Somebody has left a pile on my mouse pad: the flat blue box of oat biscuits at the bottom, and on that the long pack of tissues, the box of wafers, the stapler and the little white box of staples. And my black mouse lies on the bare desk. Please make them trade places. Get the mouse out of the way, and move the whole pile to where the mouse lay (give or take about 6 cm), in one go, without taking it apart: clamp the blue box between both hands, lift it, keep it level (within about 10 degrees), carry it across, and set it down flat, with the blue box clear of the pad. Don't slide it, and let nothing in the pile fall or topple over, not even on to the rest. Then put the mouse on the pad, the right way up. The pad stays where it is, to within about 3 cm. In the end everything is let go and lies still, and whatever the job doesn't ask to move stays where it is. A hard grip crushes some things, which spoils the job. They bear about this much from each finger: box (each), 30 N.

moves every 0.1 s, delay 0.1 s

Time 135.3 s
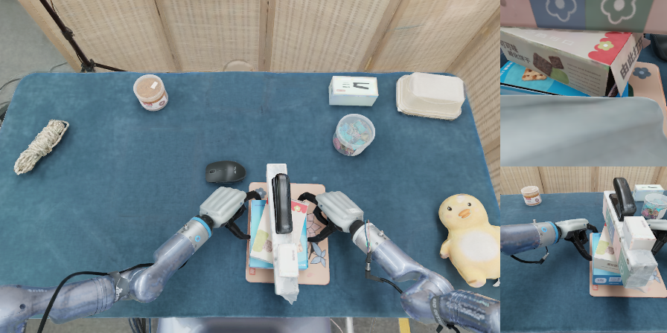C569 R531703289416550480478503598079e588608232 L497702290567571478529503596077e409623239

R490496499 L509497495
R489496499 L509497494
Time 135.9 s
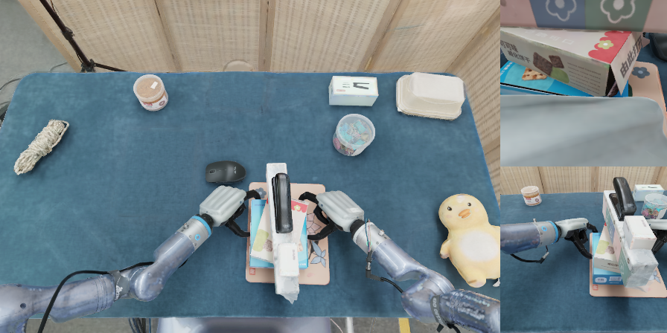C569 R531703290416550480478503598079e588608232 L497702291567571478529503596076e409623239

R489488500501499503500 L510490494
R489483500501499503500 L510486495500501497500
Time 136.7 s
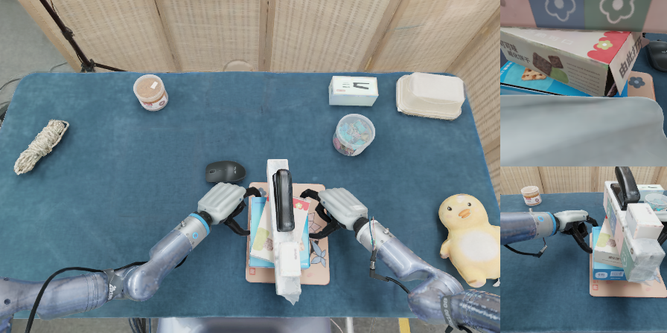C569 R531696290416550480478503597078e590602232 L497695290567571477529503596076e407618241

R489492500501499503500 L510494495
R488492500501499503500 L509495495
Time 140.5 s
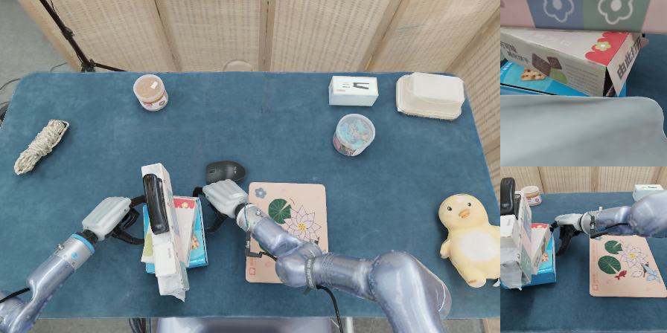C569 R466701293422550462458503591076e550615247 L433700287570571492508503600075e380609218

R493501496 L513499502502502497500
R493501495 L513499501502502497500
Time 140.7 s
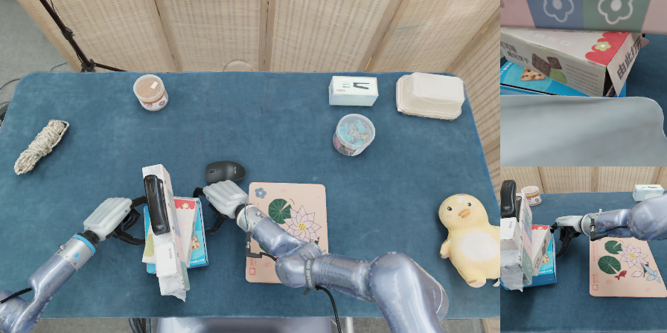C569 R466702293422550463458503591076e550616247 L433701287570571492509503600075e381610219

R494500495 L511498500501501498500
R494499495 L510497500
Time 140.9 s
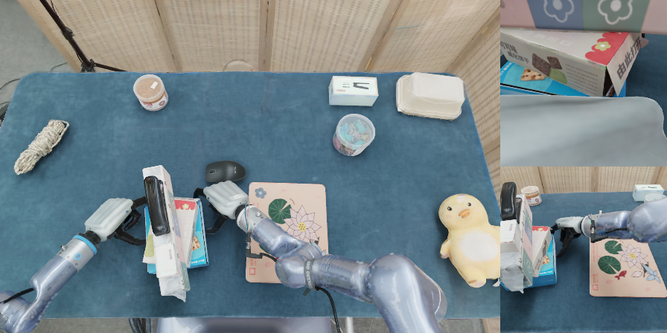C569 R466703293422550463459503591076e550616247 L433702287570571492509502600075e381611219

R496499497500499501511 L508497500500501498511
R498499498500499501511 L506497500500501498511
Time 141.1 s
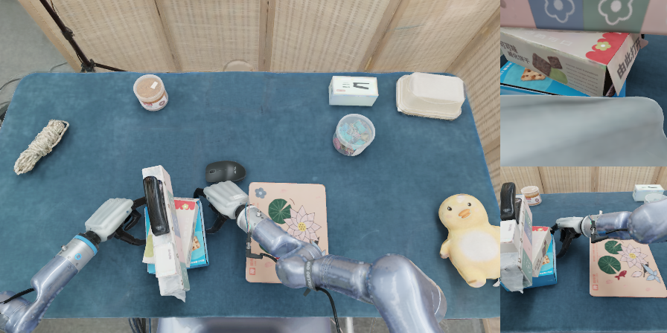C569 R466703293422550463458503591076e550617246 L433702287570571492509503600075e381611219

R500500499500499500505 L503498499500501499505
R502501500 L499499500
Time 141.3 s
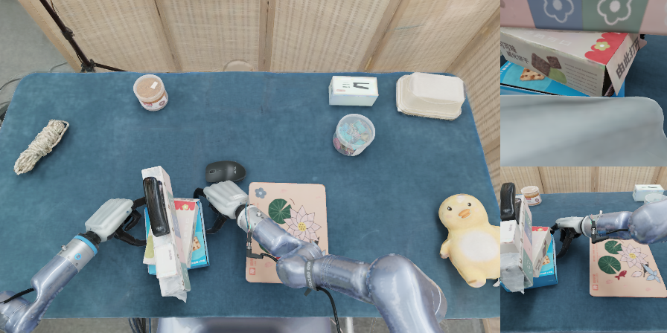C569 R466703293422550462458502591077e550617246 L433702287570571492509503600077e381611219

hold
hold
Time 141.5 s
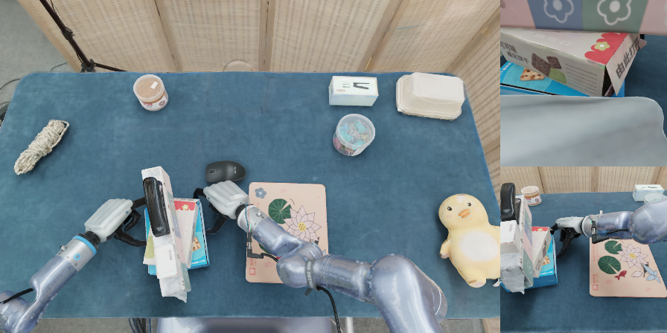C569 R466703293422549462457502590077e550617246 L432702287571570492509503600078e381611219

hold
hold
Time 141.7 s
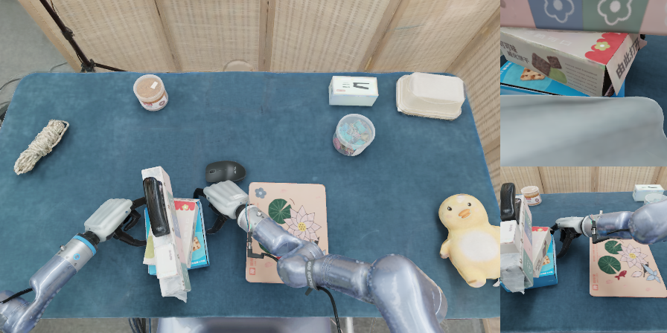C569 R466703293422549462458503591077e550617246 L433702287570571491509503600078e381611219

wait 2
R505500501500501500524 L496500499500500501523
R510500502500501499524 L491500498500500501523
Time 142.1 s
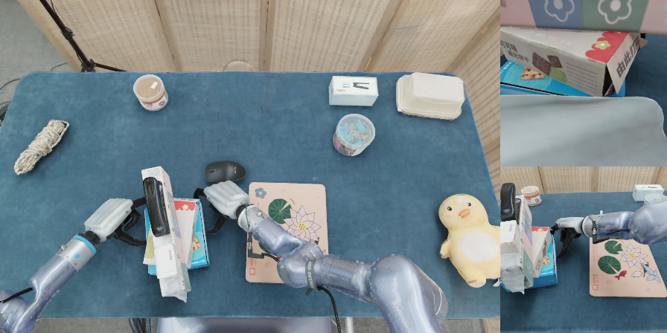C569 R467703293422549462458503591088e551617246 L432702287570571492509502600088e381611219

R516499503502500497513 L484500497500500503513
R519498504503500496505 L478500496500500506500
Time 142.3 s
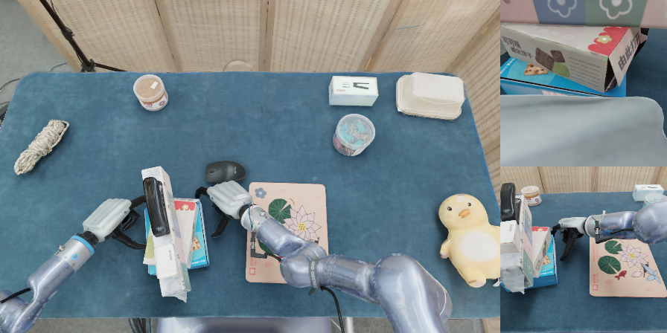C569 R470703293423552462458503590098e552616247 L430702286569571491510503599098e381610219

R516494504502501497500 L480495497500499506500
R512490503501501497500 L484491497500499504500
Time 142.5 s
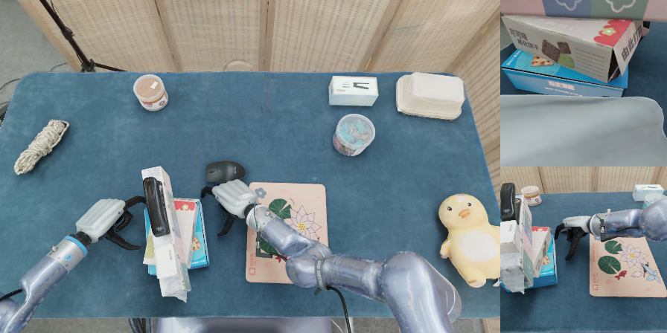C569 R473703294424554463458503591098e554613247 L426701285566575491510503599098e379607218

R517482508502502496500 L478477497501499506500
R524475514503503495500 L470466495501500509500
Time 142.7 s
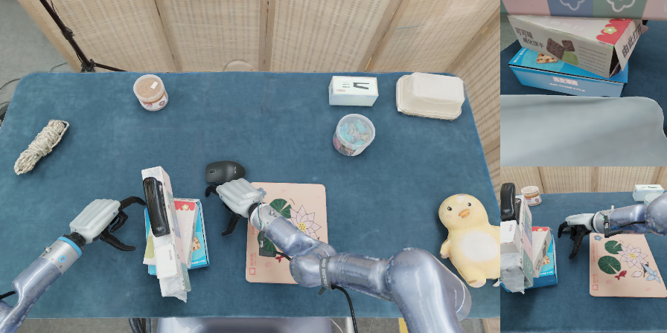C569 R476700294426557464458504591098e556609249 L423697285563577492510502599099e377602217

R533474530504509496493 L468459496500499508500
R536476540504513497493 L470458495500499508500
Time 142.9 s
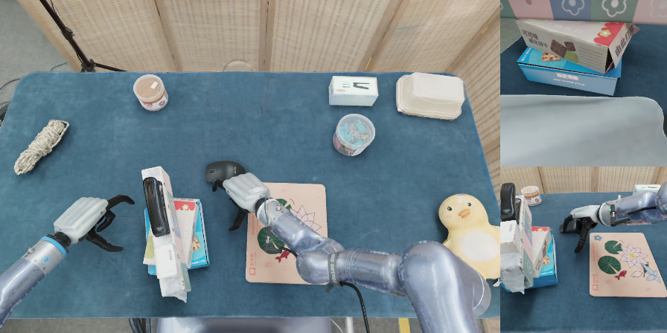C569 R483695299426560469463503593098e558603250 L417689284559580492510503599099e375593215

R533481539503513497491 L479469497501499506500
R527485534502512498493 L485481498500499504500
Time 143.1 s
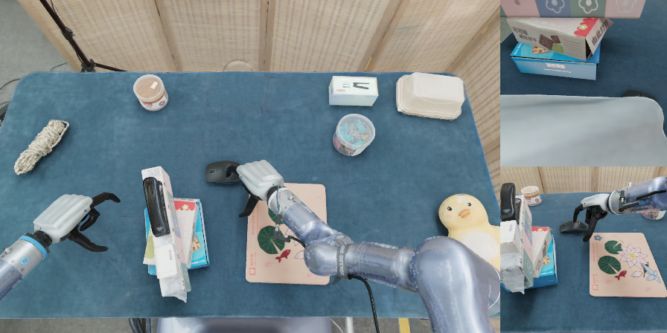C569 R491691308425562478473501596092e559599251 L413681284555583493509502600099e374585213

R517490522501508499500 L493493497
R512493516502505499500 L496498499
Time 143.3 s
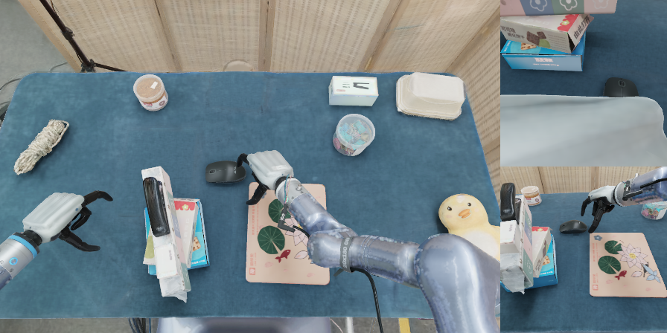C569 R495689313424563483479501598090e559596251 L411679283554584493509502600099e374582212

R505496507
R501497504
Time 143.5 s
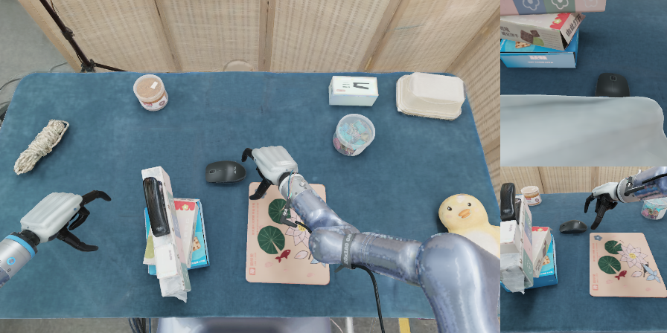C569 R496689314424564485481501598090e559596251 L411679283554584493509503600099e374582212

R499498502
hold
